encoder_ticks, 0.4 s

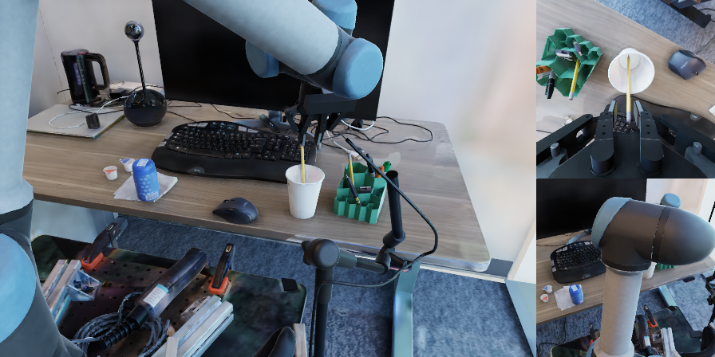R joints -219 -69 102 -130 -74 115, 599 -230 194, 27 13 -95, -45 89 0, 25. Camera -167 -359 561, 82 24 -53, 28 -96 0
-448,1258,3210,567,1208,3357,25

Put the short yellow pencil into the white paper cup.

-417,1432,2947,729,1049,3327,25
